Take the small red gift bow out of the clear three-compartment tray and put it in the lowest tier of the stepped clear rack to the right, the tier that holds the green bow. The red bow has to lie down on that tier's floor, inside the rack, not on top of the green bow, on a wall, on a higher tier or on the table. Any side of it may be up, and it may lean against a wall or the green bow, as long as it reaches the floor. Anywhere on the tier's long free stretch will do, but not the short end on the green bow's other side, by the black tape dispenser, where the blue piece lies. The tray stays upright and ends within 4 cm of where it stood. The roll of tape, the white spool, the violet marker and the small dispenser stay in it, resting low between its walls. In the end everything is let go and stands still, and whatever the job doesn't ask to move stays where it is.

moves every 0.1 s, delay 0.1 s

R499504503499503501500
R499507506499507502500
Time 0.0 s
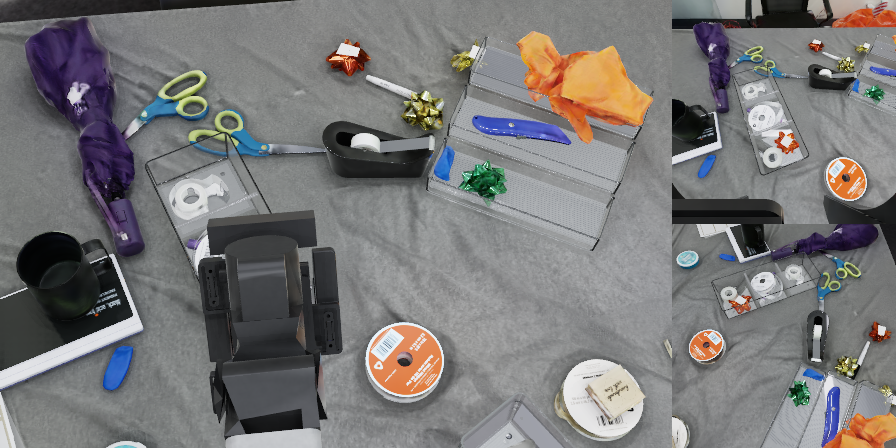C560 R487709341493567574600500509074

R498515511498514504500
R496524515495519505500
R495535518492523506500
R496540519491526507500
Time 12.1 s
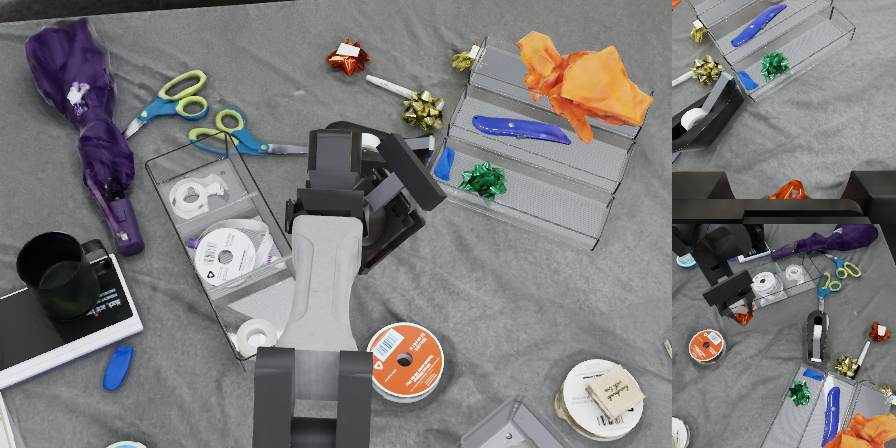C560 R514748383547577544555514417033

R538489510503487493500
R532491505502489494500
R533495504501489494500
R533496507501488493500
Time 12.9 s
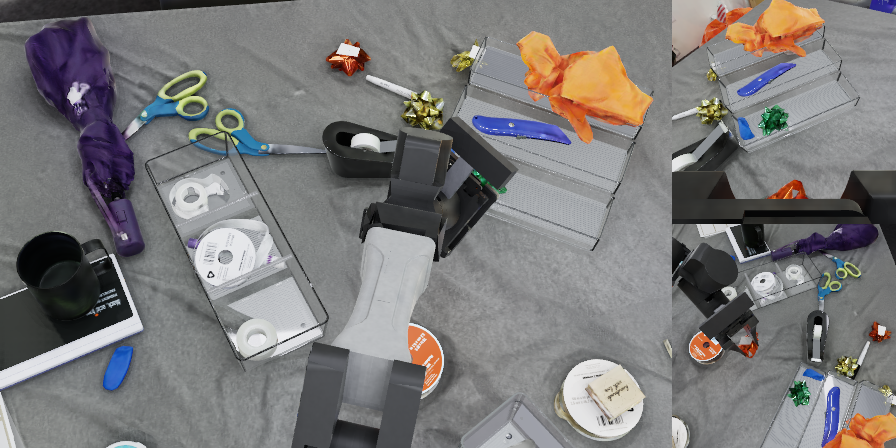C560 R538744390548564560570513430033

R538512514500487493500
R531516509498490495500
R533515511498489495500
R534507517501488493500
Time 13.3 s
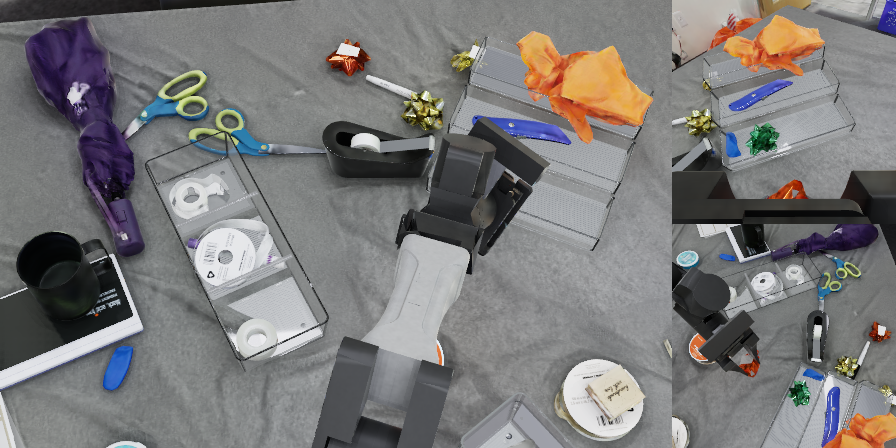C560 R549746392547560564576509436033

R540501522504487492500
R534500517503489493500
R532503515502490494500
R528504516502490494500
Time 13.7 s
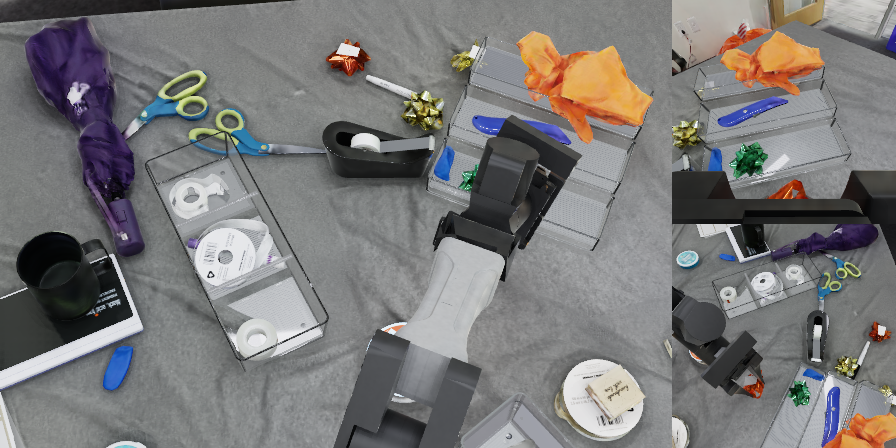C560 R561746396545555571582506443033

R527504517502490494500
R525505514502491495500
R522504512502492496500
R519503511501494497500
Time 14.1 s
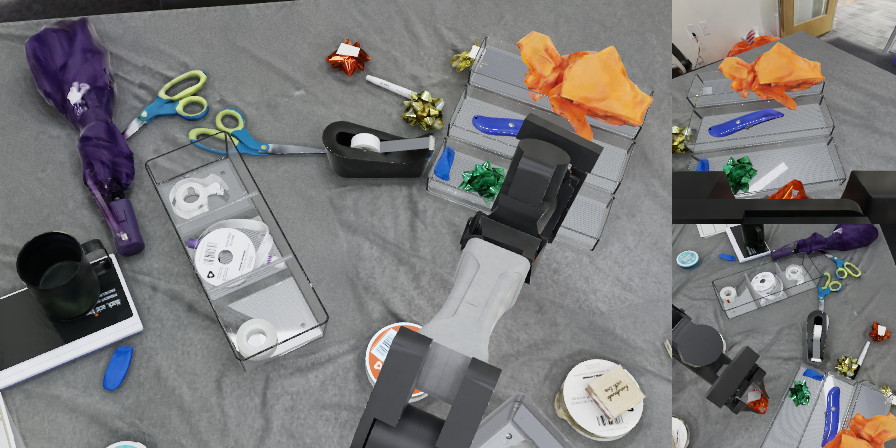C560 R569747399542551575586504449033

R516503510501494497500
R514503509501495497500
R513505508501496498500
R514505508501496498500
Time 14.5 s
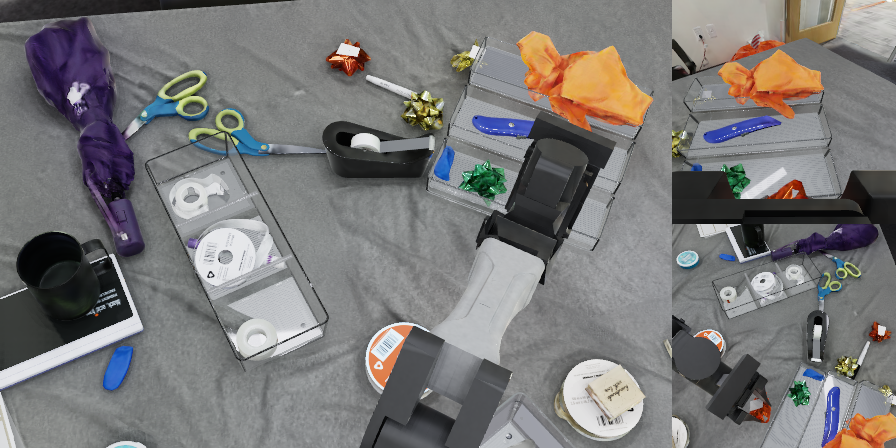C560 R572746401540549577588502453033

R514505508501496498500
R513504507501497498500
R510504506501498498500
R508504505
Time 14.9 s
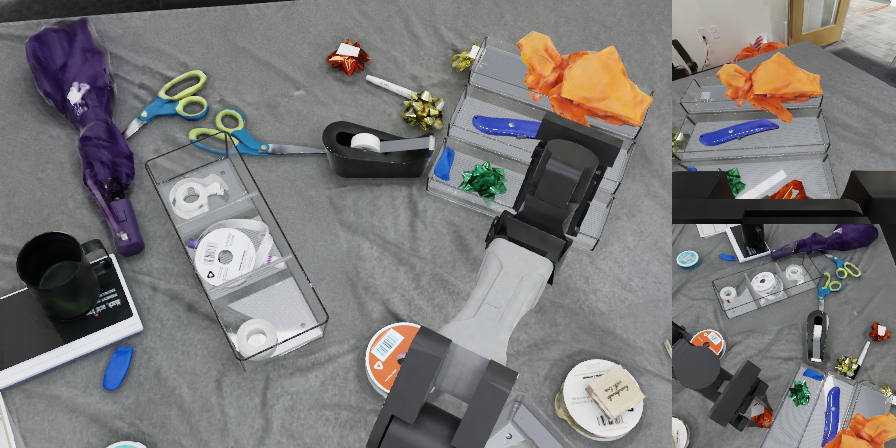C560 R575747402539548579589502455033

R506504505
R506505504
R506505504
R506505504
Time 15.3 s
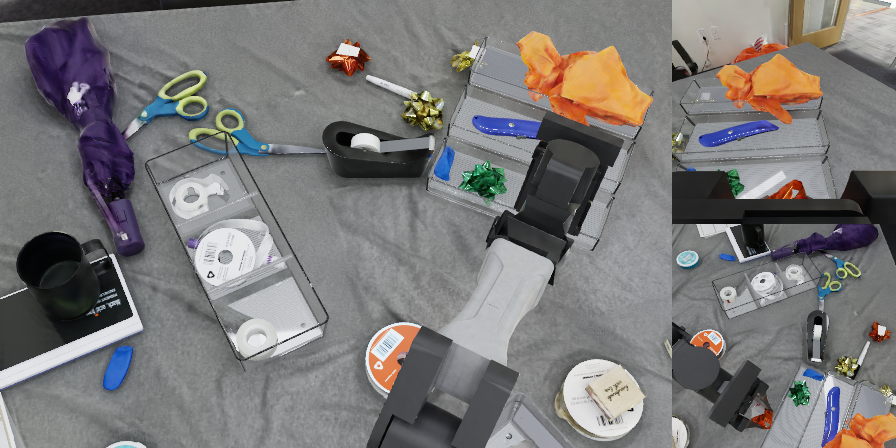C560 R575746403539547579589501455033

R505505503
R504503501
R502500501
R501498501
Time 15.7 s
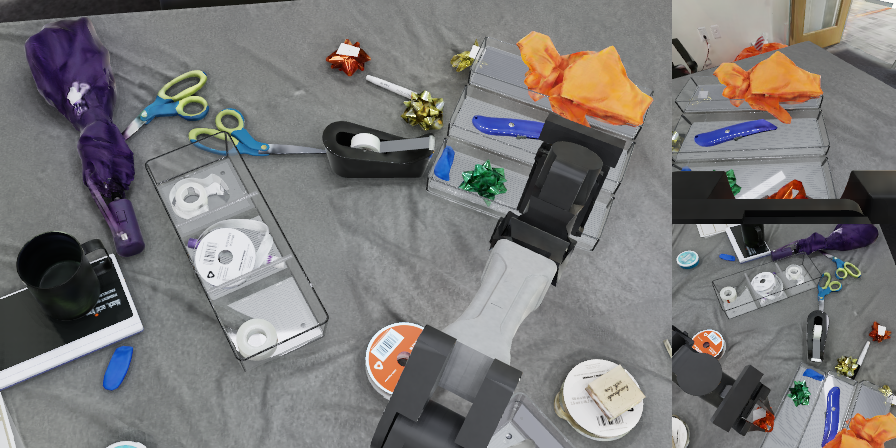C560 R576748403539547579590501456033

R500498501
hold
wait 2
R504505510501500500500
R509510520502500499500
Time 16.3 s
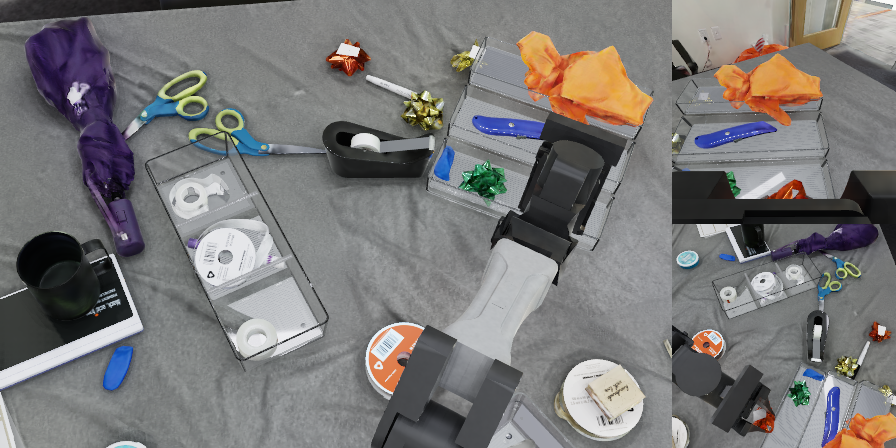C560 R577747404539546580590501456033

R511519526502500499500
R509527525501500500500
R504524515
R500524508
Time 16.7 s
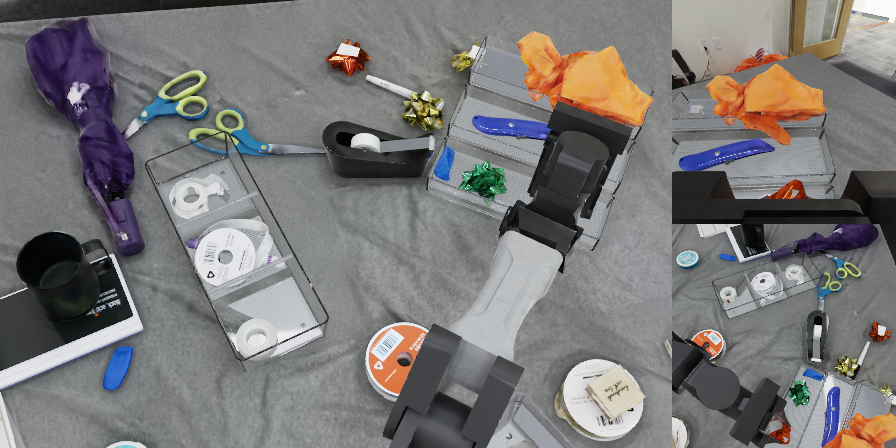C560 R582752413540541582590501456033

R498520506
R498515506499500501500
R497516504
R496516502
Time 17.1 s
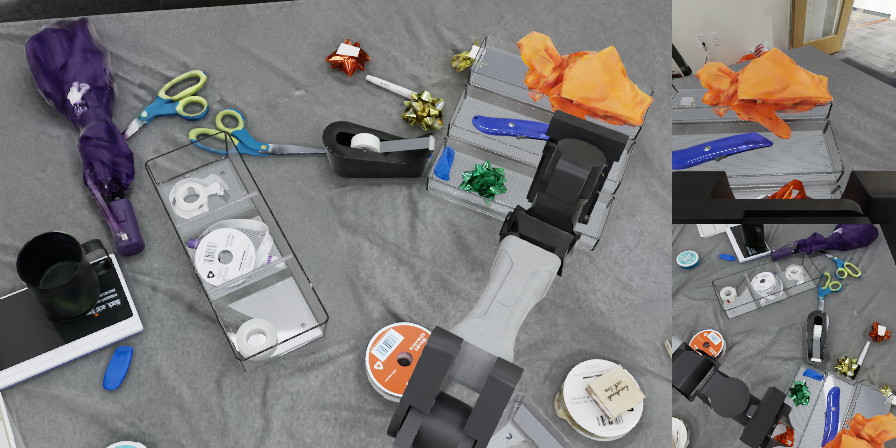C560 R583758414540542581590501456033

R495516501498500502500
R495514501
R496510501
R496508502
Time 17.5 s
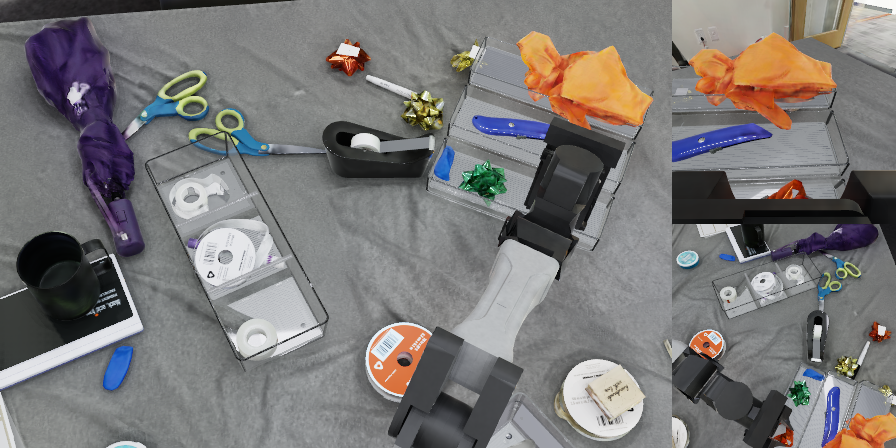C560 R582763414539544581590501456033

R496509502
R496511502
R495512501
R495510501
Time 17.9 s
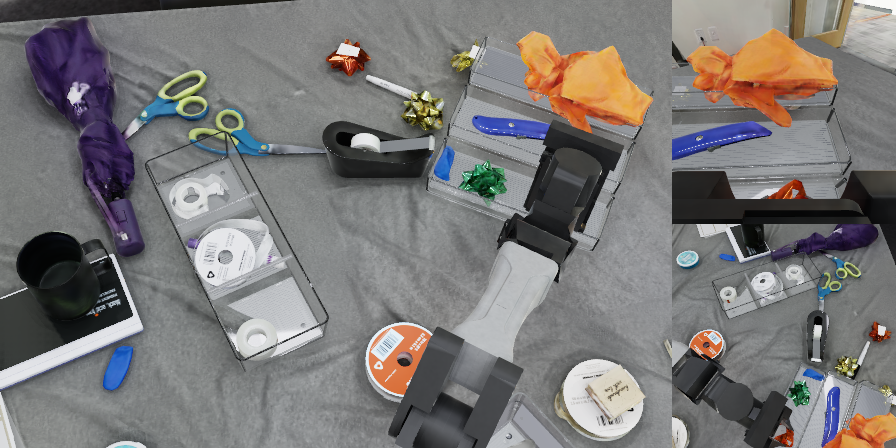C560 R583764414539544581590501456033

R495508500
R495508500
R495509500
R495508500
R495508500
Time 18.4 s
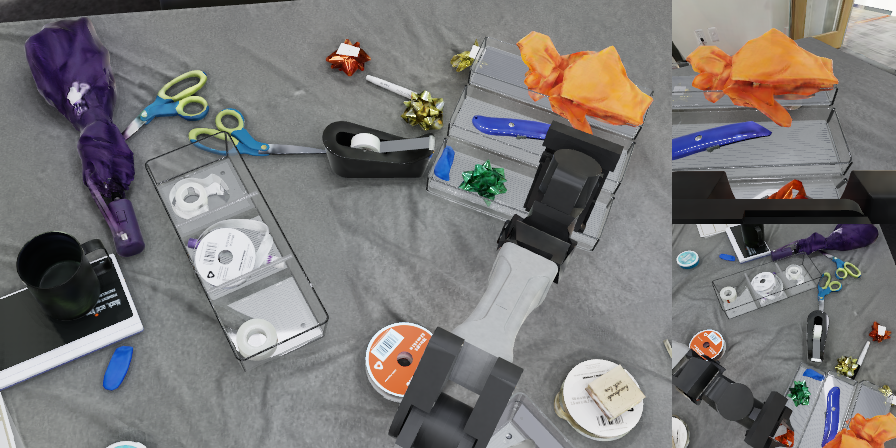C560 R583764415540543581590501456033

R495506500
R496505499
R497505499
R498505499
R498505499
R498504499
R498504499
R498505499
R498504499
R498504499
R498504499
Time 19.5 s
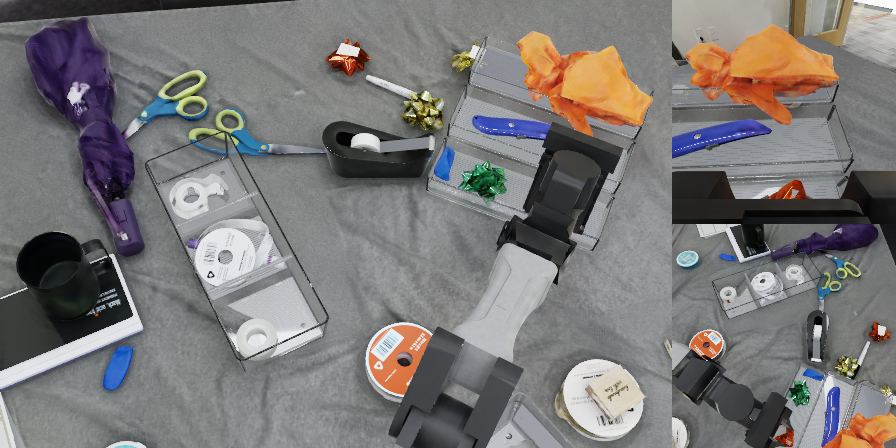C560 R583765414539544581590501456033

R498503499
hold
hold
R499498501
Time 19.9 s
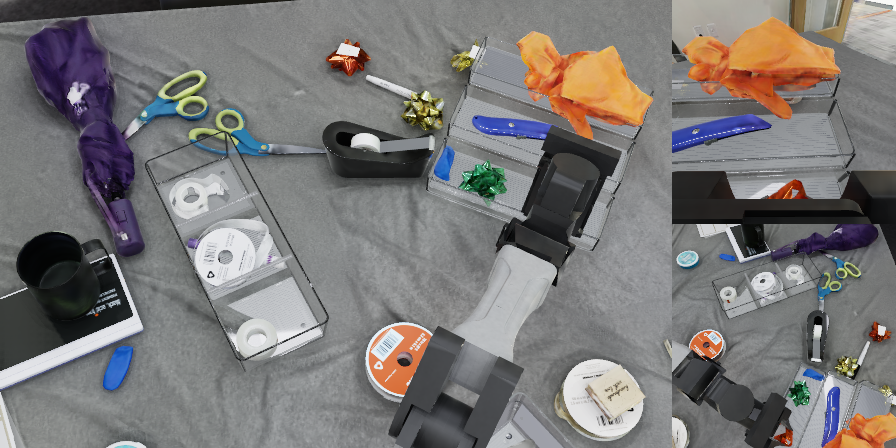C560 R582767414539545580590501456033

R499497501
R500497501
R500498501
R500498501
R500497501
R500498501
R500498501500499500537
R500498501500499500537
R501497501500500500523
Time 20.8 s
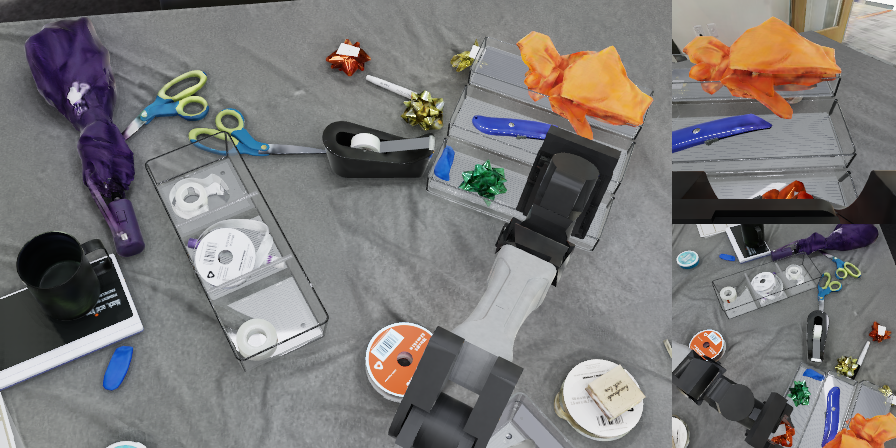C560 R582767414539545580590501456058

R501497501
R502496501
R502495502
R502495502
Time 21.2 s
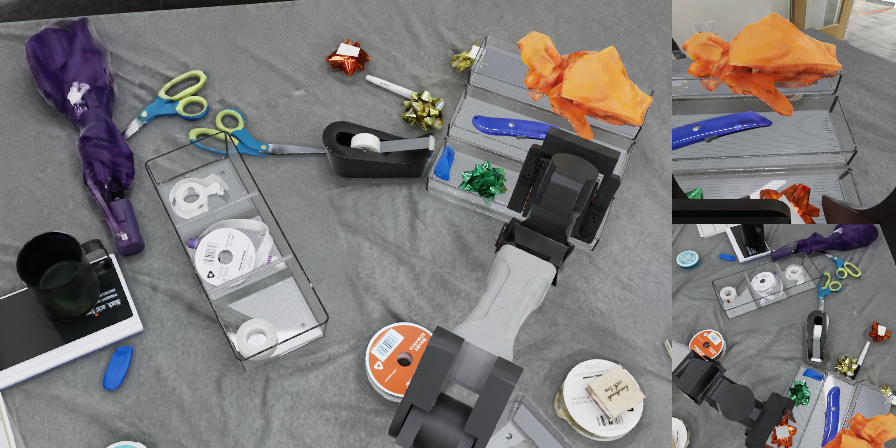C560 R582767414539546580590501456070

R502496502
R501487501501500499500
R501479500502500499500
R501467501503500498500
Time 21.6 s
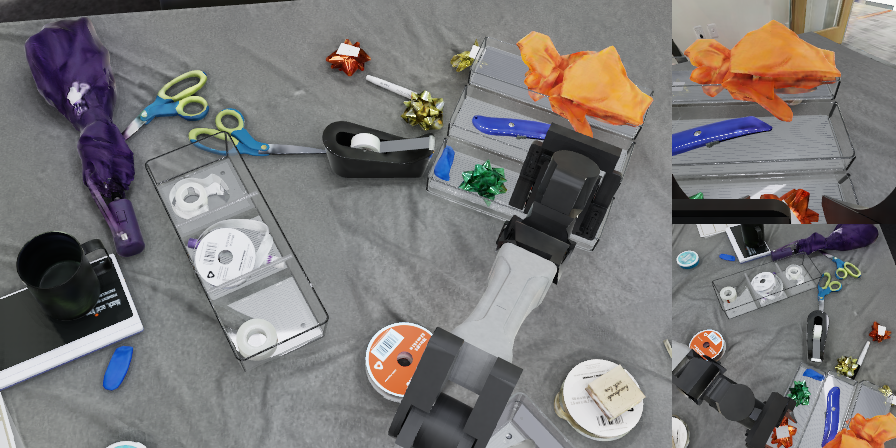C560 R582766414539545580590501456070

R502455502505500497500
R500441498506500496500
R498428494507500496500
R494426486508500495500
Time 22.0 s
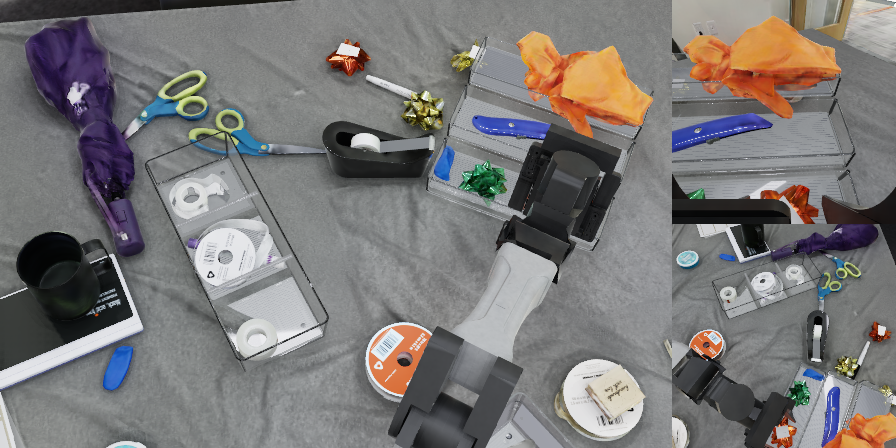C560 R582766413539546580590501456070

R493430483508500495500
R492445480506500497500
R493460481503500498500
R495472485
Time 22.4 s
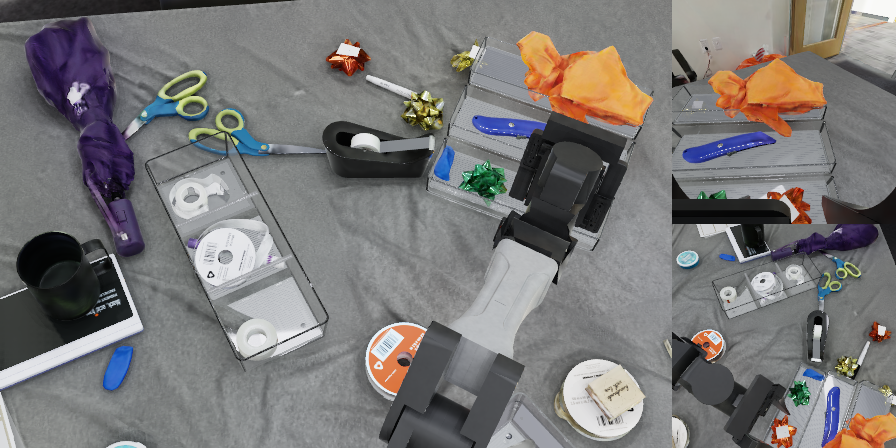C560 R579751409540541582590501456070

R496475487
R496471487503500498500
R497466487504500497500
R497461489505500497500
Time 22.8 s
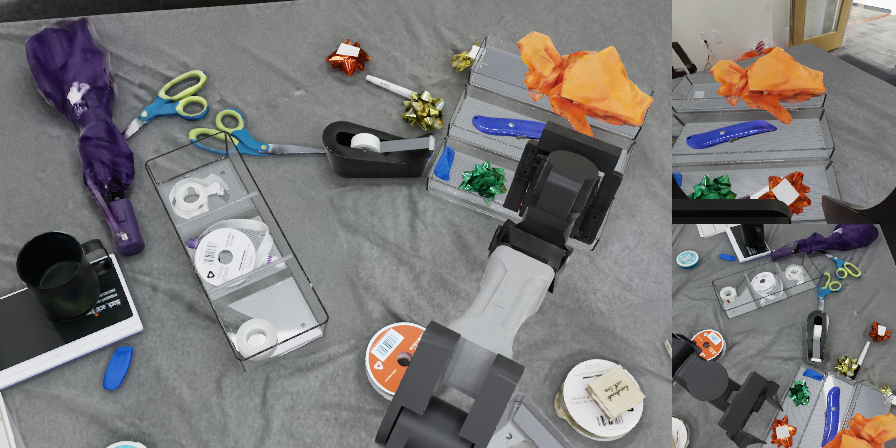C560 R577753405539544581590501456070

R498460489506500497500
R498462489505500497500
R498466489504500497500
R499469491504500497500
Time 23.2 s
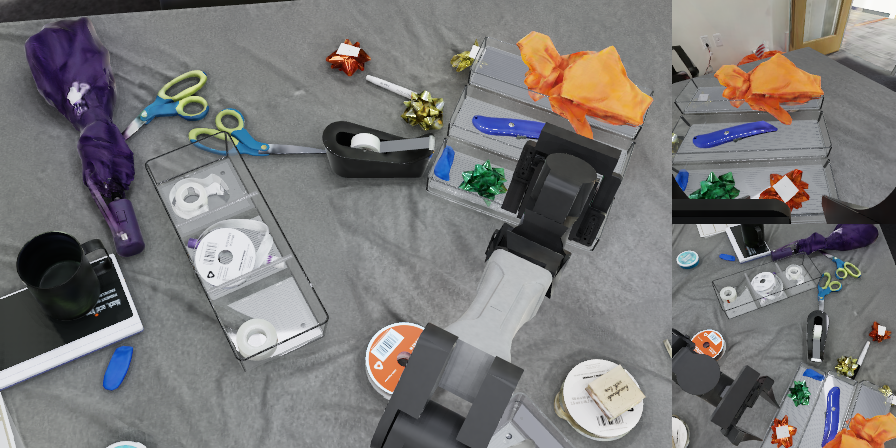C560 R576750404540543581590501456070

R500470493504500497500
R500471494504500498500
R501470494504500498500
R501470494504500498500
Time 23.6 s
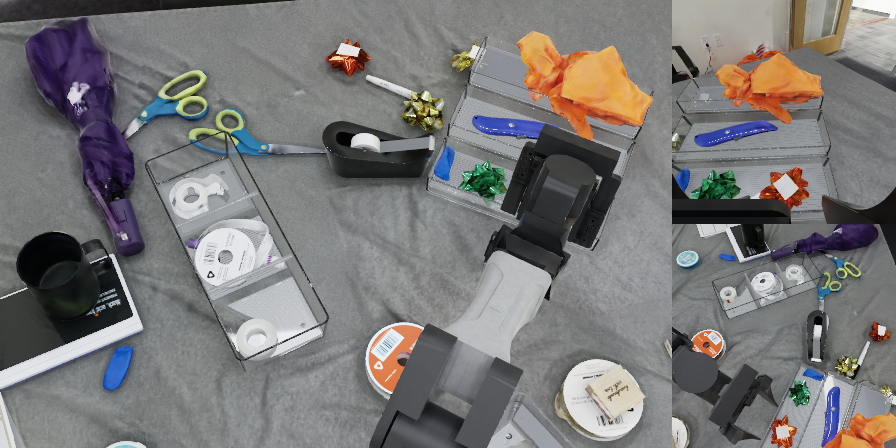C560 R576750403540543581590501456070

R501470494504500497500
R501471496504500497500
R501476498504500498500
R501486499
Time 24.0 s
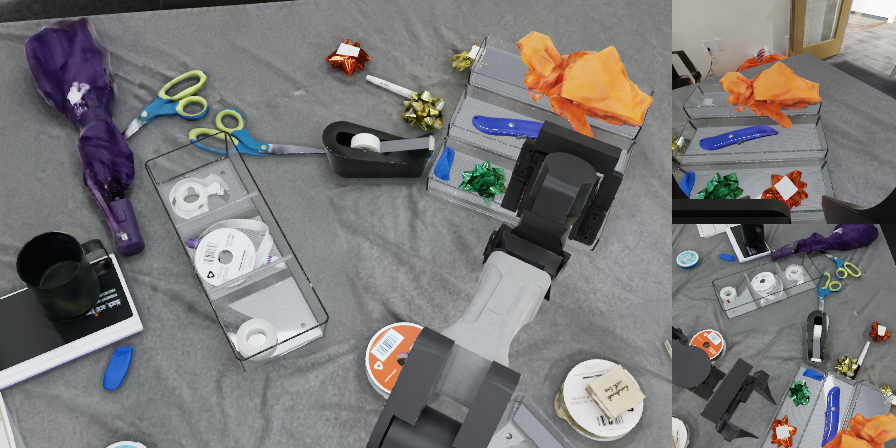C560 R575746402540541582590501456070

R500498499
R500507498
R500508498
R501506499
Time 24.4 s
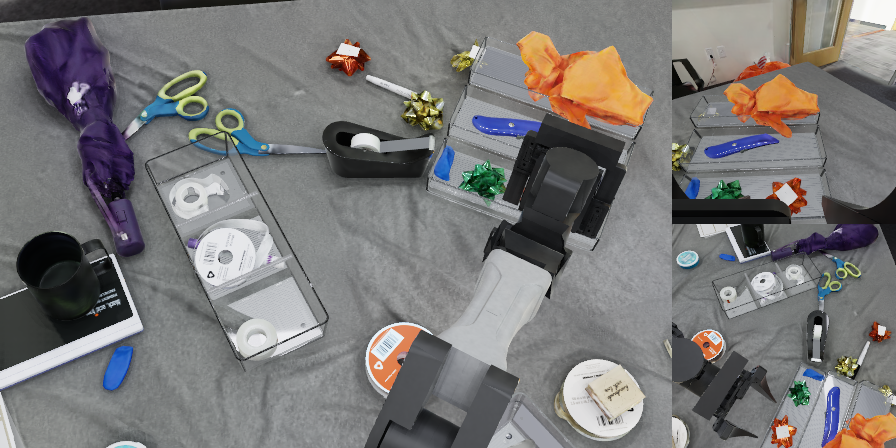C560 R575741402540538583590501456070

R501504500
R501503500
R501503500
R501503500
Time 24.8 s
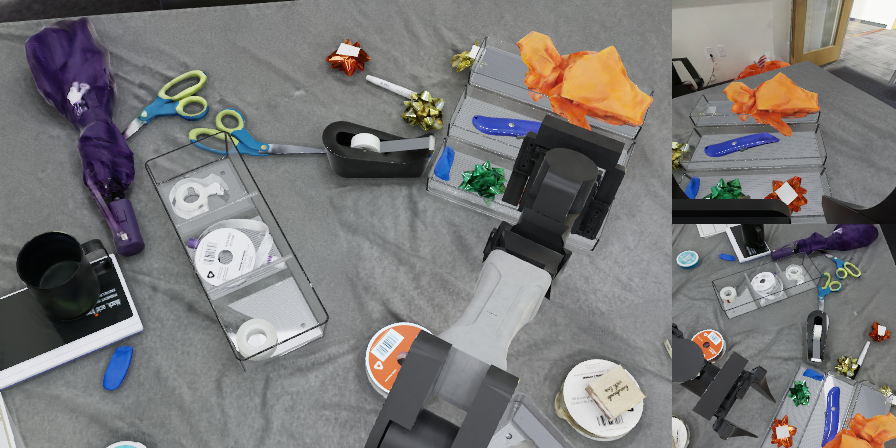C560 R575741402540538583590501456070

R501503500
R501503500
R501503500
R501503500
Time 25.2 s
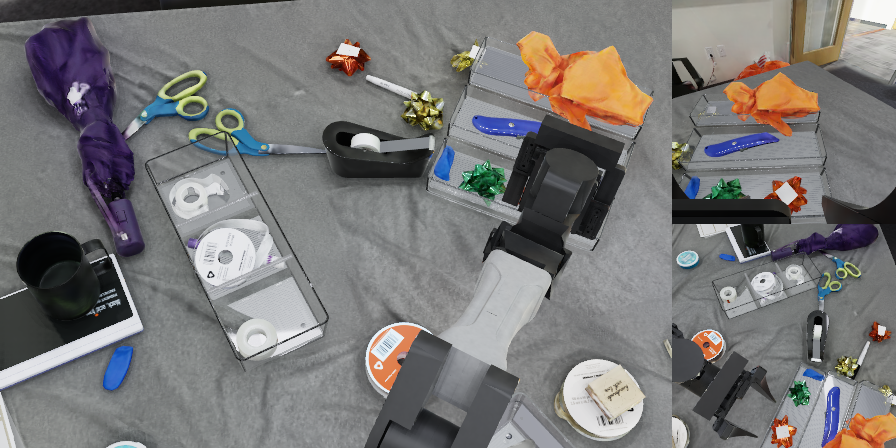C560 R575741402540538583590501456070

R501503500
R501503500
R501503500
R501502500
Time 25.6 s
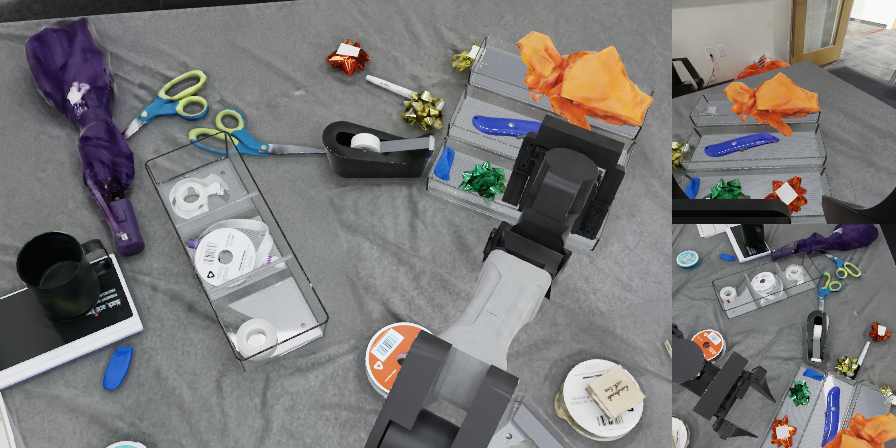C560 R575741402540538583590501456070

R501503500
R501502500
R501502500
R501502500
done
